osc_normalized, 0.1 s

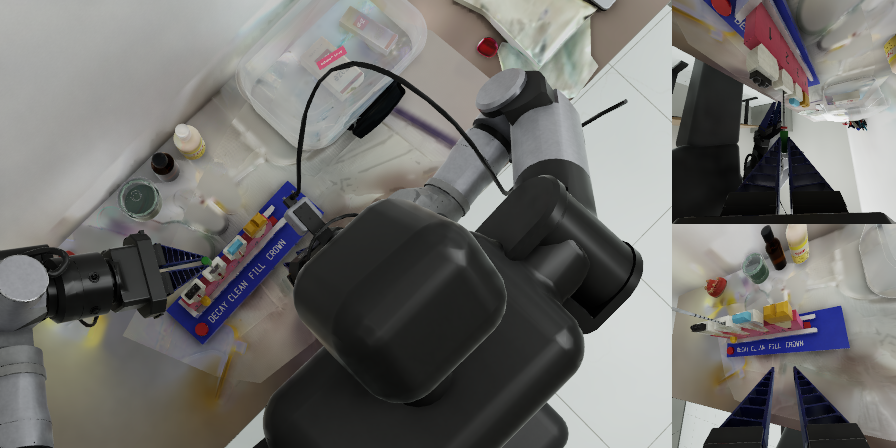R 248 -24 99, 52 31 -80, 3 -94 -34, 29. L 325 89 197, -34 -71 -62, 90 -44 1, 11. Camera 55 67 1439, 14 -13 -98, -69 -72 0

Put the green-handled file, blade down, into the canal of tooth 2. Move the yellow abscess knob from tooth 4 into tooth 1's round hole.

[0.000, 0.000, 0.000, 0.000, 0.000, 0.000, 0.43, 0.003, -0.001, -0.061, 0.000, 0.000, 0.000, 0.91]
